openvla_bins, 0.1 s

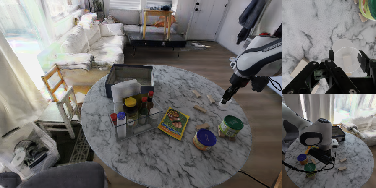R 469 36 756, -9 77 63, -78 35 -53, 46. Camera 604, 6 -78 -63

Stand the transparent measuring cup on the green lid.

126 135 113 129 129 128 19
